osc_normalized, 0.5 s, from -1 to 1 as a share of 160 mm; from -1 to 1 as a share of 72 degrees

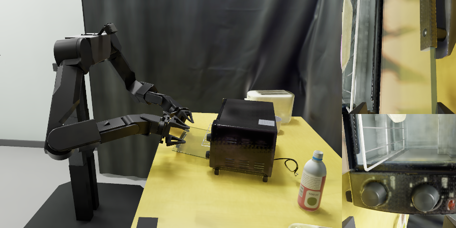R 453 -253 132, 97 1 -23, 23 -8 97, 64. L 462 14 59, 63 -70 -34, -42 6 -91, 50. Camera 504 -1269 589, -10 93 -34, 99 10 0

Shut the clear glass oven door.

[-0.114, -0.410, -0.005, 0.021, -0.092, 0.040, -0.30, 0.131, -0.041, 0.453, -0.015, -0.105, -0.006, 0.01]
